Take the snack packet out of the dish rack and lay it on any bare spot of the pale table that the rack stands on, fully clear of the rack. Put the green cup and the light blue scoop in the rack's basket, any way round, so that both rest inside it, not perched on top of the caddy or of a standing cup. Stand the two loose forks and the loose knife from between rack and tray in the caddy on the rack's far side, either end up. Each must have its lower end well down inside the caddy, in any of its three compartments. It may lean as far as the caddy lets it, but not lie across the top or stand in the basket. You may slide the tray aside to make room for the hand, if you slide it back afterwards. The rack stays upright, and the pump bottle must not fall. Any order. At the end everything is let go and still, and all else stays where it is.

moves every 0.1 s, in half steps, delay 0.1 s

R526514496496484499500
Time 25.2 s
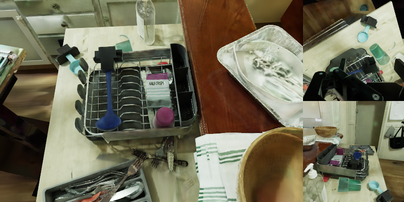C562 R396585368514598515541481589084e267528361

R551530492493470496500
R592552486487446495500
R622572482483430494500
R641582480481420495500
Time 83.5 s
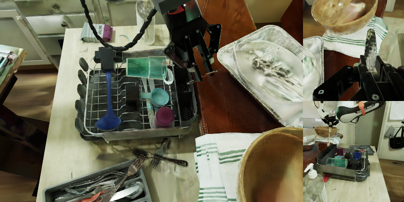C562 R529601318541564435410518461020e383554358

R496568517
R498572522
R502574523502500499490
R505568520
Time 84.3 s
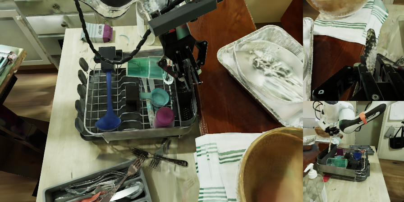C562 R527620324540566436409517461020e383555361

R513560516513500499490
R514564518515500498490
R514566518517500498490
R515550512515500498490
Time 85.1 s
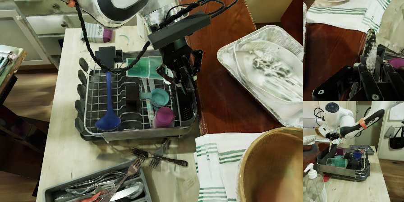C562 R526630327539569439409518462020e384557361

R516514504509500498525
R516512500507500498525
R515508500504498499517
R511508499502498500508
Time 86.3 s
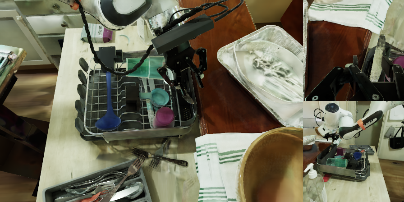C562 R529632327540571442410521462045e386559360

R496500499
R496500499
R496500499
R496500499
R496500499
R496500499
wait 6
R488468515
R479438528
R462432529512520495500
R444436525521538491500
R434468510533558486492
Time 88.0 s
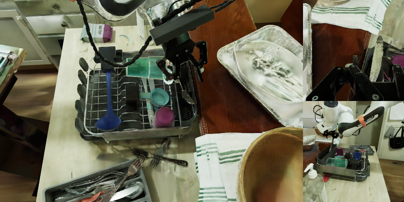C562 R527626329539572442408523467045e384557360

R433496497537568483492
R435516488542574482490
R438524482542576480500
R441524479542578480493
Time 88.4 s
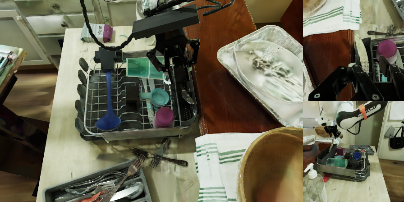C562 R518624330525581447405532503035e382553360

R444520477542580480500
R444518477542580480493
R443516479542580480500
R445518472542580480493
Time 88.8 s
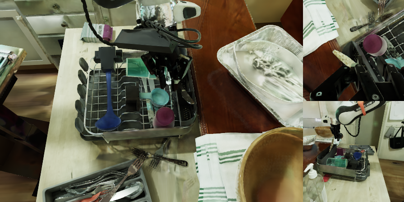C562 R511628327515589456416535541029e382552358

R449520464542580480500
R458528444542580480500
R469534428542580480500
R482540407543580478500
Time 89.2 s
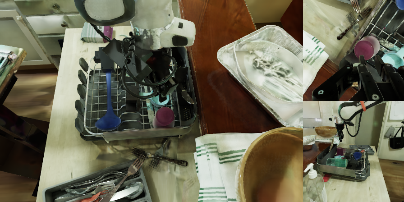C562 R504633321509596475447526581022e380549352

R495546391541582477500
R503550381541582477500
R513556377540582479500
R521572384538578481500
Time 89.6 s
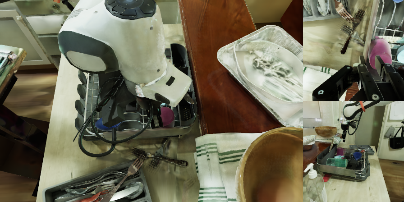C562 R501639305511599494486508599022e380550342

R530584388534574480500
R541606422522554485500
R547622452513536489500
R550624482504520493500
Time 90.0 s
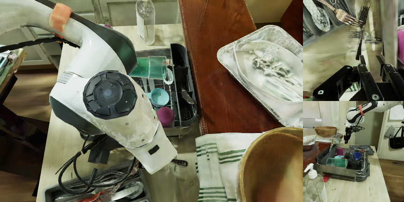C562 R501649291518598506516491598022e381556332

R552620497499512496500
R543580494497510495500
R534544488497508495500
R525514482497506495500
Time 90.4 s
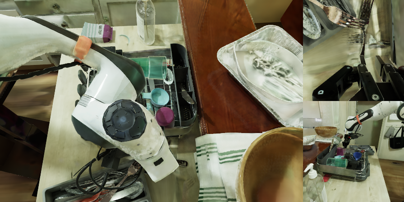C562 R505667292519598509522487597022e386567330

R519498482497506497500
R515496481497506497500
R510502484496506499500
R506506485
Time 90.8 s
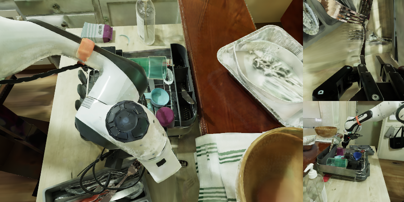C562 R507667291521597508523487597022e387570329

R503510488
R502508492
R500504494
R499500496
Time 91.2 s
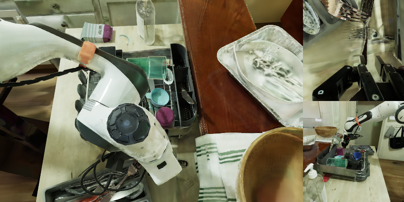C562 R508669290521597508525487596022e388572329

R499496498
R498496500
hold
hold
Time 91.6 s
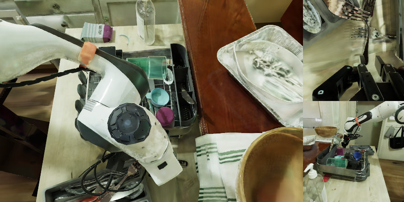C562 R508668289521597507524488596022e388572329

R497500503
hold
hold
hold
hold
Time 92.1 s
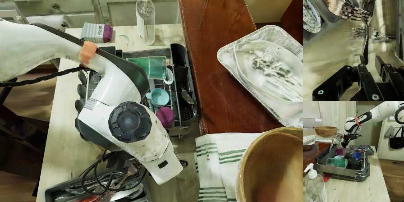C562 R508668289521598506524489596022e388572329

hold
R497524503506504500500
R500546506511506499500
R506566508511506497500
R514578510512506495500
R524576510510504492500
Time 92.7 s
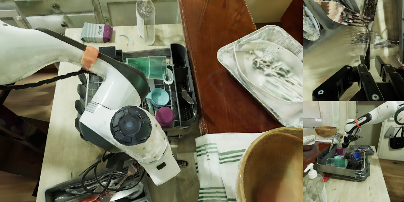C562 R507672290519598507526488596022e388573329

R532570510510504492500
R532546506508504492500
R530524504509502490500
R527510501509502490500
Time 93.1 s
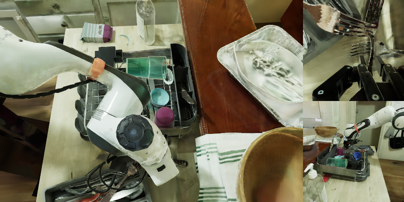C562 R507684291519598507527488595022e390581328

R525504500509502490500
R524506502508502492500
R522510503508502492500
R522514503508502492500
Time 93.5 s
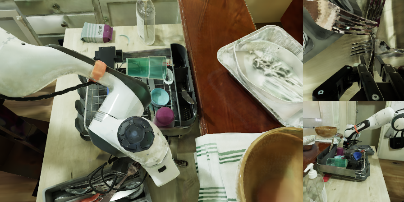C562 R509685291520598507527487595022e390583328

R520514503508502494500
R520510503508502494500
R518506502508502494500
R516504502508502494500
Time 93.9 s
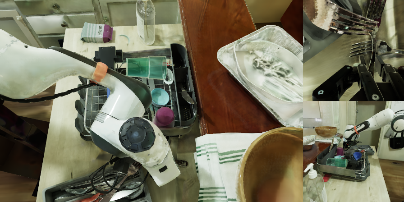C562 R509687291520598507527487595022e390585328

R514502502508502494500
R514500502508502494500
R512500501508502494500
R508502500505500495500
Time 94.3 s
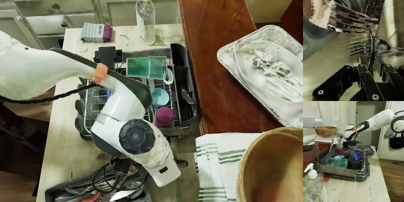C562 R510687291521597508528486595022e390586328

R506502501
hold
hold
hold
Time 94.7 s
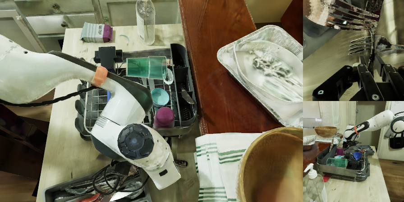C562 R511687291523597511528483594022e390588327

hold
R498500500
R498498500
R498498500500500500478
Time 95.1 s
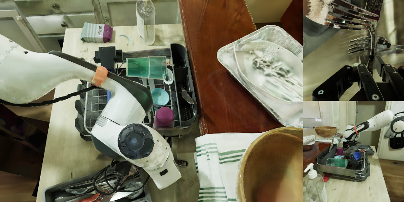C562 R511687292523597511527483595022e390588327

R498498500500500500478
R498498500500500502480
R498498500500500502489
R498498500500500502489
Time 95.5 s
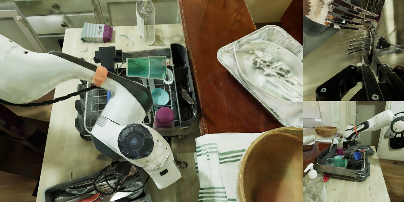C562 R511687292523597511527483595011e390588327

R498498500500500502489
hold
hold
hold
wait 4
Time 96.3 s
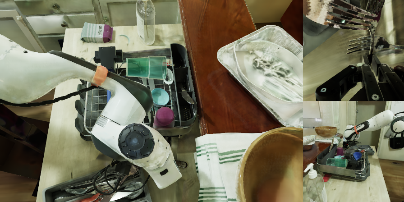C562 R511687292523597511527482595011e390588327

hold
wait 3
R506492500499506498490
R513482497497512495490
R524476496496516491490
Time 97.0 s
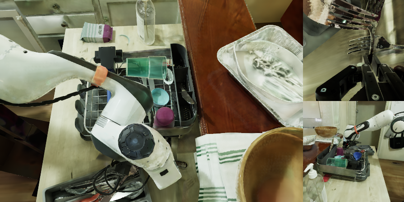C562 R511687291523597511528483594011e390588327

R530470495495518488490
R528466497497514489490
R521460497496512491490
R513452497498508493490
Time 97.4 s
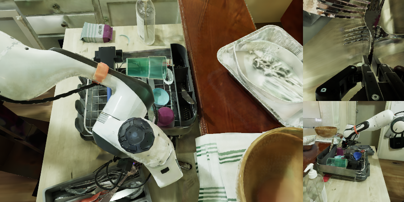C562 R515684291527596508533483593011e391588328

R504448499499506496490
R487446501500500498490
R470446503502494500490
R446446503503484505490
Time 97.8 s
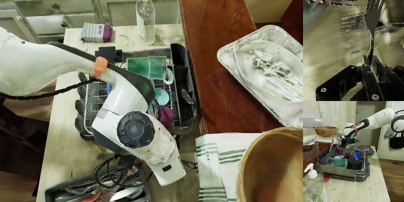C562 R517678290530595506535484592011e390584328

R427442504504476507490
R413410501506476510490
R407380501506480510490
R405350517501472511490
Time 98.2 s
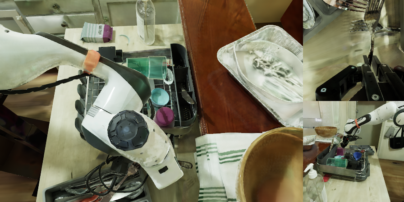C562 R512669288527596507528485595011e388574328

R402336535493462511490
R414362563481444510490
R425394584473432510490
R438428600467424508490
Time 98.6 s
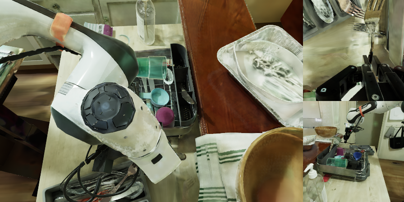C562 R504647289522597506510492599011e381557330

R445446604465422508490
R454454600463420507490
R460452593462420505490
R467452591462418503490
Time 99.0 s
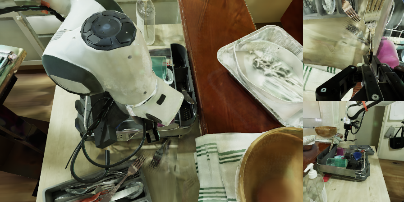C562 R500638301517599497477507597011e377547337

R471452592462418503490
R473452592462418503490
R474454593463418501490
R476454593463418501490
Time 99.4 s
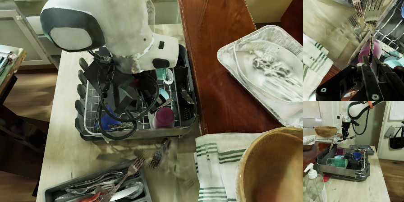C562 R499631314518597482438526574011e372539345

R476456593462416503490
R481456590462416503490
R486458587462416503490
R506466574462416503490
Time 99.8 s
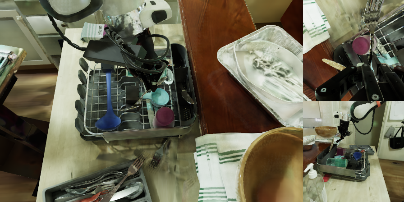C562 R499624327525592471415536538011e367535350

R524476560462416503490
R552488540464416503490
R576500525464416503490
R605516516464418503490
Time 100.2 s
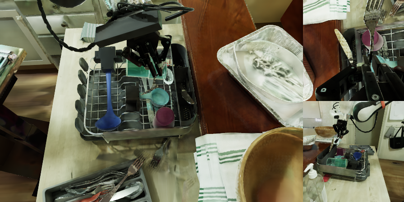C562 R504620334536587465407537495011e366534352

R631530511464420503490
R629552512475440502490
R622566514486460498490
R589552516493476496490
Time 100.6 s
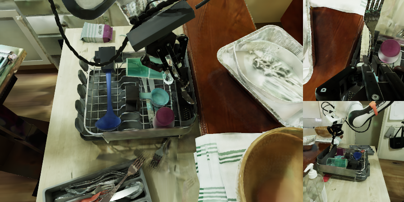C562 R518624333544582464413529460011e374541351

R562530518497484495490
R537506516499488496490
R525492517501490496490
R514488516501492496490
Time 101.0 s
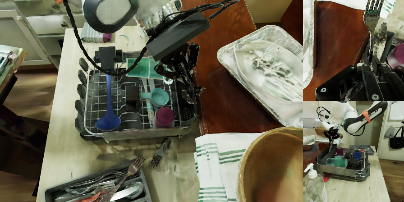C562 R526630334546581464415528455011e381550351

R511492515502492499490
R507498514502492499490
R504502507
R501504504
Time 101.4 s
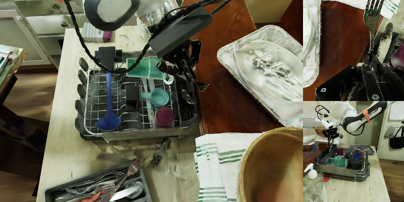C562 R528629335548581466417529453011e381550350

R500504502
R498504501
R498502501
R496502501
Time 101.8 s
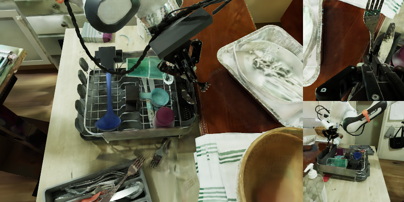C562 R528629335549581467418530452011e381551350

hold
R496500501
R496500501
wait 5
R499518506
R499540512
R497558520504502501490
R497570528508504500490
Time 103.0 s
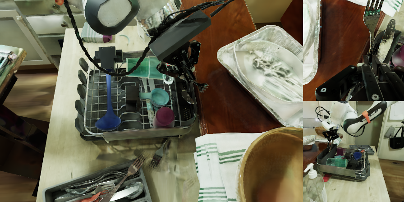C562 R527632336549581468418529451011e381551350

R499570535515504500490
R501566537520504501490
R503550528516504500490
R504538516515504500490
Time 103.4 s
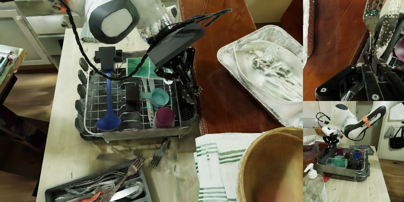C562 R526640340548583471418531452011e383553350

R507530506511504499490
R507528504508504500490
R507522504508504500490
R507516504506504500490
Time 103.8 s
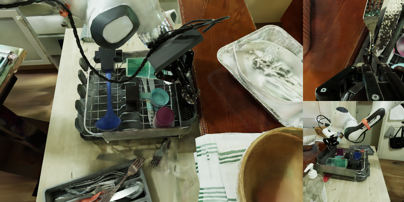C562 R526645342548584474418532453011e383555349

R507510504506504500514
R507508504506506500509
R507508504506506500509
R507508504506506500500
